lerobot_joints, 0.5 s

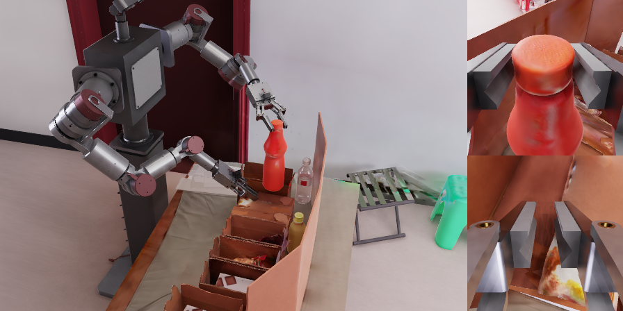R joints 134 -99 -134 -66 -7 63 47, 460 -12 153, 70 25 -66, 34 -94 0, 15. L joints 30 78 -31 -97 -15 56 -46, 541 -5 486, 64 -68 -35, -73 -68 0, 43. Camera 903 -1478 1393, -28 78 -56, 94 34 0
{"right_j1.pos": 133.7, "right_j2.pos": -98.6, "right_j3.pos": -133.8, "right_j4.pos": -65.8, "right_j5.pos": -7.0, "right_j6.pos": 63.3, "right_j7.pos": 46.6, "right_grip.pos": 18, "left_j1.pos": 30.1, "left_j2.pos": 78.3, "left_j3.pos": -30.8, "left_j4.pos": -96.7, "left_j5.pos": -15.2, "left_j6.pos": 56.2, "left_j7.pos": -46.1, "left_grip.pos": 52}

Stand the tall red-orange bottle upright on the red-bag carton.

{"right_j1.pos": 133.7, "right_j2.pos": -98.6, "right_j3.pos": -133.8, "right_j4.pos": -65.8, "right_j5.pos": -7.0, "right_j6.pos": 63.3, "right_j7.pos": 46.6, "right_grip.pos": 19, "left_j1.pos": 39.2, "left_j2.pos": 78.5, "left_j3.pos": -29.7, "left_j4.pos": -91.8, "left_j5.pos": -7.0, "left_j6.pos": 46.6, "left_j7.pos": -47.1, "left_grip.pos": 0}
